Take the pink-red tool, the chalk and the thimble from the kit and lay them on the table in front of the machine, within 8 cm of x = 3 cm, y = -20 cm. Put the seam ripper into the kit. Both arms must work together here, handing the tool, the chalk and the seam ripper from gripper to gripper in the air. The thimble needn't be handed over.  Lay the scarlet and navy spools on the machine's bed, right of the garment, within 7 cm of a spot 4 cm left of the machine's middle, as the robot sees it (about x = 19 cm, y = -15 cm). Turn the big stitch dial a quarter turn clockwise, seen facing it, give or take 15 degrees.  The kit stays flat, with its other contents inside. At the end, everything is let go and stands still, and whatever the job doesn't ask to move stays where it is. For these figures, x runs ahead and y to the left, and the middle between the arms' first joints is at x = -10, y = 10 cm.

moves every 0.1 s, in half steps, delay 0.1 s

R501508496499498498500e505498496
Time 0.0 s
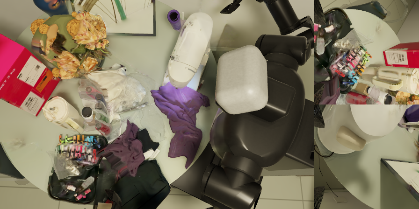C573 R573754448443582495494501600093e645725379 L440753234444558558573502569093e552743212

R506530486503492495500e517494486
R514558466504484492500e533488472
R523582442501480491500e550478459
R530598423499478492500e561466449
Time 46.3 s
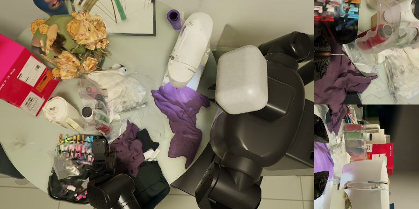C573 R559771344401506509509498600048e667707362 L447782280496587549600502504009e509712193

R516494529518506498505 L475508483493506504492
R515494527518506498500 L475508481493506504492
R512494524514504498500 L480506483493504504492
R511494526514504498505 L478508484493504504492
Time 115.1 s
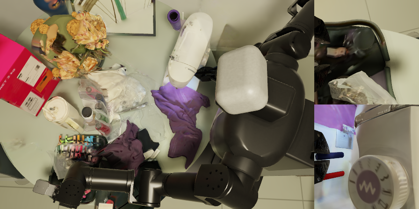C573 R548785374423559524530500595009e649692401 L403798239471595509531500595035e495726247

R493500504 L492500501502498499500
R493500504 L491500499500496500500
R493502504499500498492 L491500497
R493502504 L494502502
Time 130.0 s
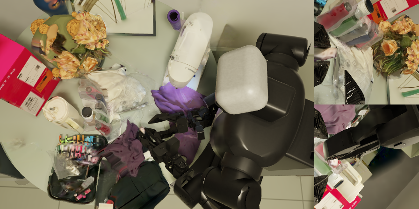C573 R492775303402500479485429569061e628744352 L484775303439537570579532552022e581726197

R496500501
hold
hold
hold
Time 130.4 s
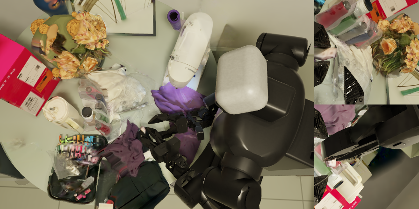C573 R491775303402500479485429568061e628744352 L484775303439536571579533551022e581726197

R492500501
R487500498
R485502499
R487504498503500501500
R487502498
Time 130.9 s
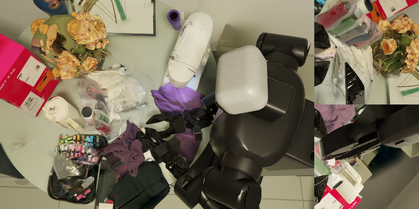C573 R489775302402500479486428568061e626745352 L484775303439536571579533551022e581726197

R489500497e485504511
R491500499e484504516
R493502498
R493502498
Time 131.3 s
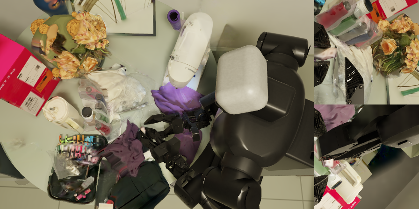C573 R486775302402500479486428568061e623746353 L484775303439536571579533551022e581726197

R494502500
R493500498
R493502498
R493502498e485502513
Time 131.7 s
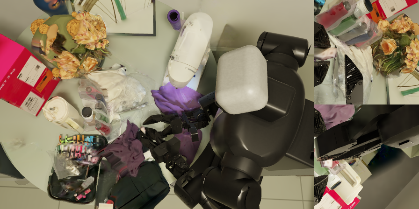C573 R485775302402500479486428568061e622746353 L484775303439536571579533551022e581726197

R494502500e484502516
R493502498
R493502498
R494502500
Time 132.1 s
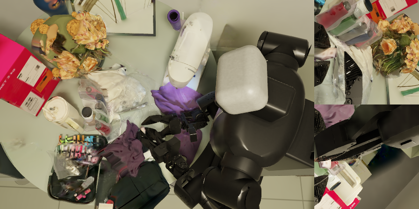C573 R484776301402500479486428568061e620746354 L484775303439536571579533551022e581726197

R494500500
R496502499
R497502499500502500467e490502509
R500502500500502500467e493500511
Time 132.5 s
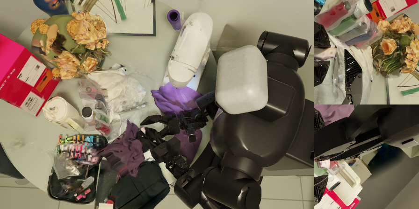C573 R483776301402500480487428568055e619747354 L484775303439536571579533551022e581726197

R501500497502498499474
R501500502500500500489
R501500502500500500489
R501500502500500500489
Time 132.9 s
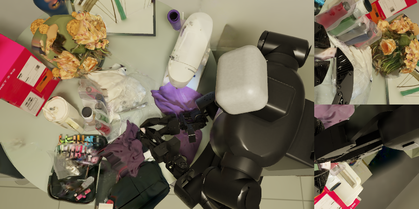C573 R483776301402500480486428568040e618747355 L484775303439536571579533551022e581726197

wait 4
L500502500500500500515
L500502500500500500515
L500500500500500500512
L500500500500500500505
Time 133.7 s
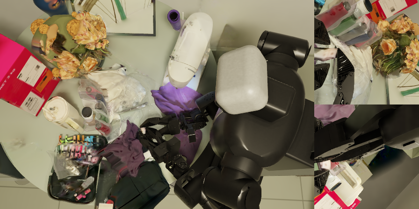C573 R483776301402500480486427567040e618747356 L484775303439536571579533551034e581726196

L503500501
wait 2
L509492495
L515484489
L516478484
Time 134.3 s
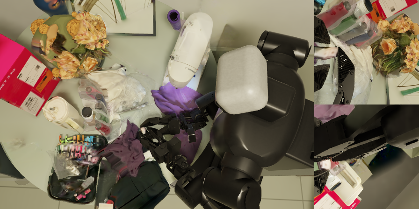C573 R483776301402500480486428568040e618747356 L486774302440537571580533551035e582725196

L513476483
L512476486
R511502503497500499490e503498516 L497486484496502501500
R521502508e511494522 L484494484494506502500
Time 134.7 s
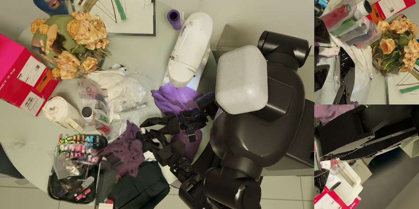C573 R483775302402500480486428569040e619746356 L489772299440538571580533550035e583721193

R530504507495498497490 L475494483492508502500
R532504507493498498490 L474494483490508503500
R532504509495500497490 L472492484490506503500
R531506511495500497490 L474492483490508503500
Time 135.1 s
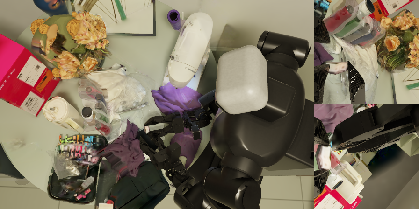C573 R488775303402500479485431571040e621745360 L486773296444542571583535544035e580720190

R526504508 L477490488493506504500
R526506510497500497490 L477490486493506504500
R528502510494500496490 L477494486492508502500
R533504510494498496490 L472492484492508502500
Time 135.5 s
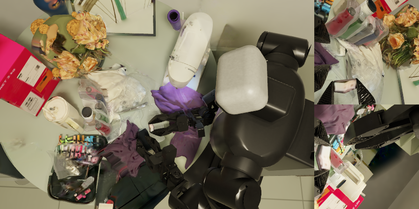C573 R494775305402500479484434573040e626743362 L482773292448547571585539536035e575719187

R533504510495498497490 L472492484491508505500
R531506511495500497490 L474494483491506505500
R530506509495500497490 L474496483490506503500
R525504507495500497490 L477496486492506502500
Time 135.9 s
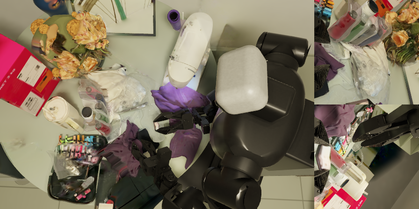C573 R499775307402501479483437576040e630741365 L478774289452552570586541529035e570719185

R526504508495500497490 L477494486492506502500
R528502510495500497490 L476496485492508502500
R533506510495500497490 L474494483492508502500
R532504509495498497490 L474496483490508503500e477500495
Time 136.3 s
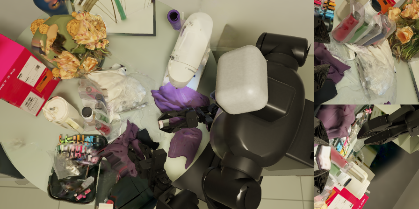C573 R504775309402500479483440578040e633739367 L474774286455556570588543522035e565718183

R532506509494498496490 L474496483490508503500
R531504511494500496490 L472496484490506503500
R526504508 L477494486493506504500
R526504508495500497490 L477494488493506504500
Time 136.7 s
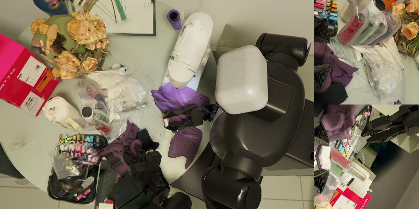C573 R510775311402502478481443580040e637736370 L471775282458560568588545514035e561717182

R528504510495500497490 L477496486492508502500
R530506509495498497490 L474496485492508502500
R532504509495498497490 L474496483490508503500
R531504511495500497490e523484505 L474496485490508503500
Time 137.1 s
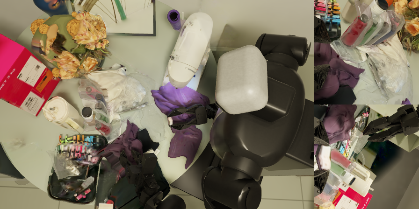C573 R515775312403501477480447582040e639733372 L467776279462565566589545507035e555716180

R532504509495500497490e522482503 L474494483490508503500
R526506508497500497490 L477494488492506502500
R526506510496500495490 L477494488492506502500
R529502512495500497490 L477496486492508502500
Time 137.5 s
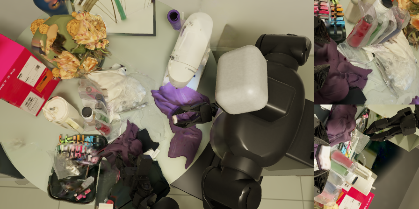C573 R520775314403502477479450584040e642730374 L464776276465569563589546499035e550714178

R531504511495500497490 L474494485492508502500
R531508511494500496490 L474494485492508502500
R533506510494498496490 L474494485490508503500
R533506510495498497490 L474496483490508503500
